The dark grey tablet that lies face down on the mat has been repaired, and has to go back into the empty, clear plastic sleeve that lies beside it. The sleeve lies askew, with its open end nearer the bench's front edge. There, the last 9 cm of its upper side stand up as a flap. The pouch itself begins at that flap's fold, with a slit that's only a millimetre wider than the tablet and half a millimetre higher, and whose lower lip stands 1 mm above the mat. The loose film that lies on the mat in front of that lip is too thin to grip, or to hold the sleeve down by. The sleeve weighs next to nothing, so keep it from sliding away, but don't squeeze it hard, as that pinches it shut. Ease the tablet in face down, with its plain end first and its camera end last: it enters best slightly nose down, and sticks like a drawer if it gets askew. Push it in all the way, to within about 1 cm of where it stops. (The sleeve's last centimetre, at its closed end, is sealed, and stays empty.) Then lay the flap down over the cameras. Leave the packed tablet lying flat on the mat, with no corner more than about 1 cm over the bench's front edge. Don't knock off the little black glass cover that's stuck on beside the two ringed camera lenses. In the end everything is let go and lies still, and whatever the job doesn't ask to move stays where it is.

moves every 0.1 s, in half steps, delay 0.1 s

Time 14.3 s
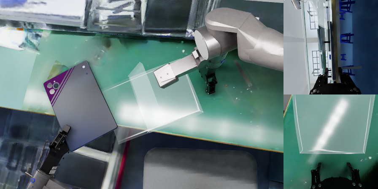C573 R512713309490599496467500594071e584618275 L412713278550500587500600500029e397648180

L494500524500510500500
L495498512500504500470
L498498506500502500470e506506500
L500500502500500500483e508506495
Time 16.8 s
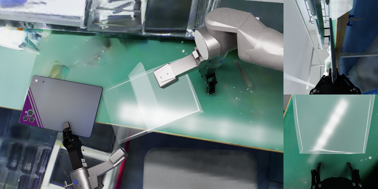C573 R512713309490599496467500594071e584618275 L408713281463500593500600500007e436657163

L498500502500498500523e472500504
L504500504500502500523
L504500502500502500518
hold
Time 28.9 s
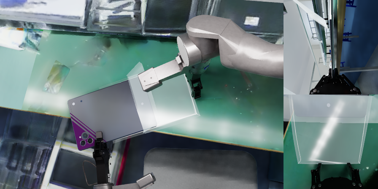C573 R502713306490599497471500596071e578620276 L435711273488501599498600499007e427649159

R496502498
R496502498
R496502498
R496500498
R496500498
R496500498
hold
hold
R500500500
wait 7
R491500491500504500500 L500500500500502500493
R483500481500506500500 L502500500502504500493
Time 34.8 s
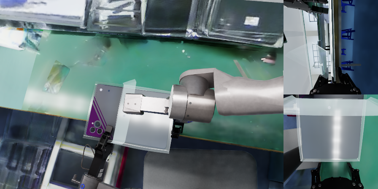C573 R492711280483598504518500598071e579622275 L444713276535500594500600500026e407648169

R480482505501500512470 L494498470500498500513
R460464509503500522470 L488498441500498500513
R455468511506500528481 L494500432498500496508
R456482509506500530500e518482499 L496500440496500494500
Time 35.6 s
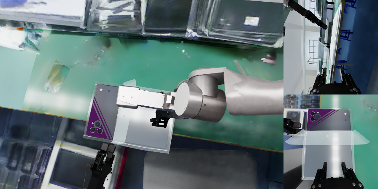C573 R473704285449586510519499598041e583622274 L443712262531500595520598493039e408644164

R439494512504502530500 L516498495490496465500
R441496512504502530500 L514498495488494463500
R440482508501500518500 L516496495488494463500
R444470506e460516505 L516496495488494465500
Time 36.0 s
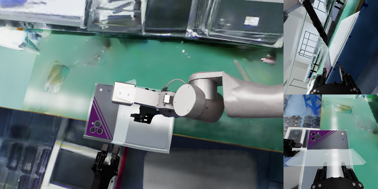C573 R462702288435575513520500598041e580627273 L445712261527501596545588486039e409643163

R431468511e446516508 L516498495488496465500
R427482511 L516496495488496463500
R430500507 L516496495488494463500e515496487
R434510506 L518496495490494465500e515496487
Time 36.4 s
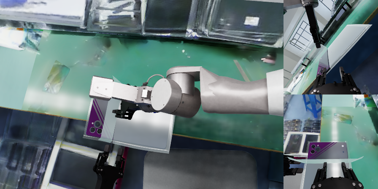C573 R448698291434574514520500598041e570630274 L448712260524504597567571481039e410643162

R442522506 L514496497490494465500
R450528505e449530489 L514496497488496465500
R472522500e471528488 L512496497493498478500
R478522497 L512496497495498480500
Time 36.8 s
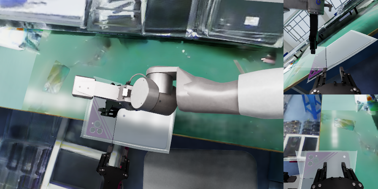C573 R439702292434574513520500598041e561633274 L450712260521506598582554479039e411642161

R480524501 L510498497492496472500
R484520497 L510496497493496478500
R490520495 L510496497493498480500
R490518497 L510496497493498478500
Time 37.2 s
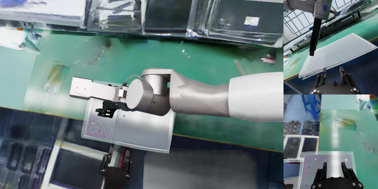C573 R437706293434574514520500598041e557636273 L451712259519509598590538479039e411641160

R492518497e491522489 L510496497495498480500
R494512496e493522488 L510496497497498484500
R494506494 L510498497493496478500
R496502496 L512498497490496469500
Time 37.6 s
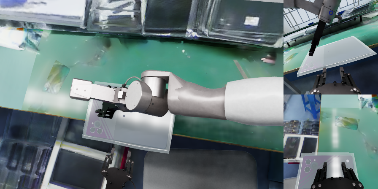C573 R436709293434574513520500598041e556638271 L452712259518511598595524480039e410640161

R496500496 L518494495490496463500
R498498496 L518494495490496463500
R498498498 L514494499495498480500
L508496501
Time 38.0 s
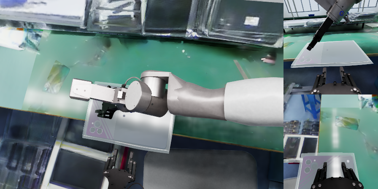C573 R436709293434574513520500598041e556638271 L455712258518514597598501482039e408640162

L502498502
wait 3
R502472498 L503498520
R504442498 L506496536
R524436498 L509494544
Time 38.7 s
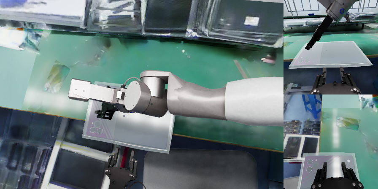C573 R436704292434574513520501598041e559638272 L455712261517514597598501482039e407641163

R548448497 L509496544
R564466494e570502497 L507496546
R568472494e572506491 L507494546
R563480490 L507496542
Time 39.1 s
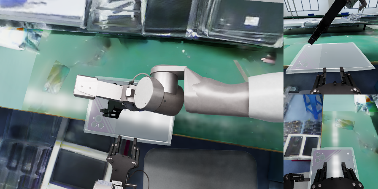C573 R447695290434574513519500598041e569636272 L457711269517514597598501482039e407645166

R554486492 L506496536
R544488493 L506496530
R526492498 L503496518
R522492499 L503498516500500498500
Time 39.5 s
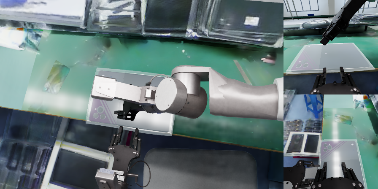C573 R456693289434574513519500598041e579635271 L458711275518514597598501482039e408647168

R522492499 L503498516
R524494500 L503498516
R520494499 L503498514
R516494499 L503496514
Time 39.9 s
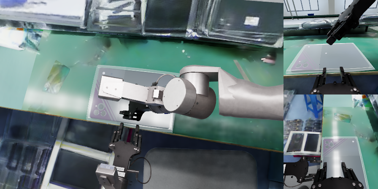C573 R459692288434574513520500598041e582635270 L458711277518514597598500482039e408648169

R514494499 L503496512
R516496499 L503498512
R516496499 L501498512
R512496499 L501498508
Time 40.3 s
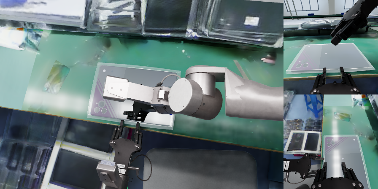C573 R462691288434574513520500598041e584634269 L459711279518514597598500482039e408649169

R506498502e504506496 L500498504
Re502508496
hold
hold
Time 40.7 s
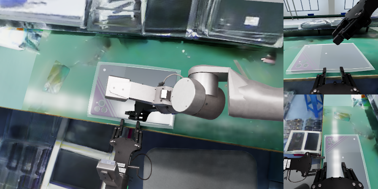C573 R462691288434574513519500598041e587634268 L459711279518514597598500482039e408649169

R530488496 L497492490
R555478490 L497484478
R564472492 L494484470
R563470490 L492486468
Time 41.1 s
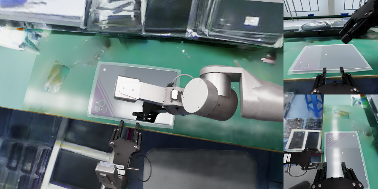C573 R471688286434574513520500598041e594632266 L459708276518513597598500482039e407647168

R565470490 L492486468
R562472492 L494488470
R538482496e534494476 L497494480
R530484496e527498478 L495494484
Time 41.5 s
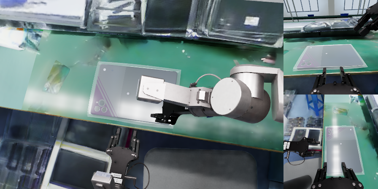C573 R482683285434574513520500598041e604628261 L458706272518514597598500482039e405643166

R530486492 L495492484
R532488496 L495494484
R526488498 L497496486
R520488499 L497496488
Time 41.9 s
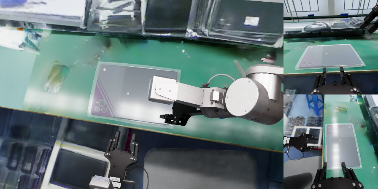C573 R487681283434574513520501598041e609627257 L457704269518514597598500482039e405641165

R514490499 L497496490
R512492499 L495498490
R512492499 L495498490
R512492499 L497498490
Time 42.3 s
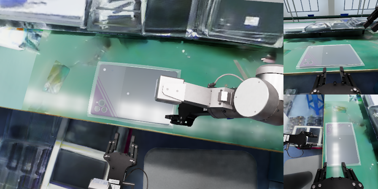C573 R491679282434574513520501598041e612625255 L457703268518514597598500482039e404639164

R512492499 L497498492
R508494501 L498498494
R502496502 L498500496
L498500496
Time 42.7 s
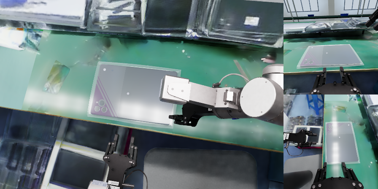C573 R492679282434574513520501598041e613624254 L457703268518514597598500482039e404639164

L498500496
L498502496
hold
hold
hold
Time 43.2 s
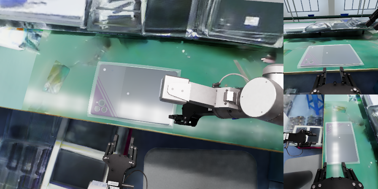C573 R492679282434574513520500598041e613624254 L457703267518514597598500482039e404639164

hold
hold
hold
hold
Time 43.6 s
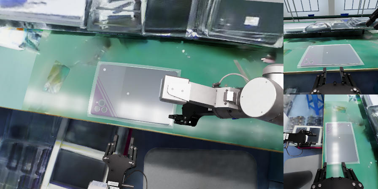C573 R492679282434574513520500598041e613624254 L456703267518514597598500482039e404638164

hold
hold
hold
hold
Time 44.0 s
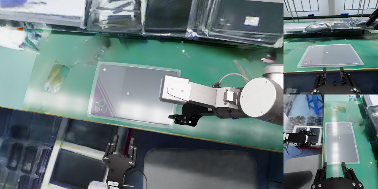C573 R492679282434574513520500598041e613624254 L456703267518514597598500482039e404638164

hold
hold
hold
hold
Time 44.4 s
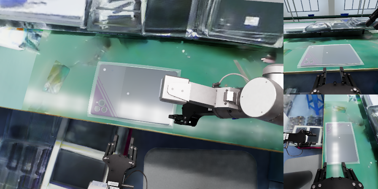C573 R492679282434574513520500598041e613624254 L457703267518514597598500482039e404638164

done
